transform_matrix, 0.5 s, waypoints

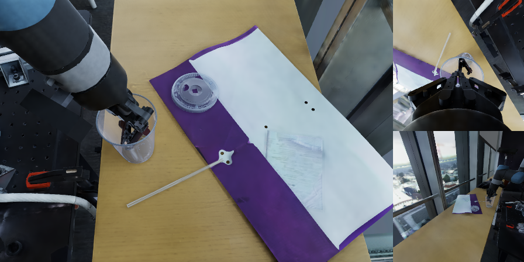R 469 -46 102, 27 4 -96, -77 61 -20, 5. Camera 543 -304 555, 4 46 -89, 100 -7 2
matrix: -0.576 -0.771 0.273 0.469 -0.794 0.606 0.036 -0.046 -0.193 -0.196 -0.961 0.102; gripper: 0.005

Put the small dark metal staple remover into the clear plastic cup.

matrix: -0.574 -0.772 0.273 0.469 -0.796 0.605 0.039 -0.045 -0.195 -0.195 -0.961 0.097; gripper: 0.000
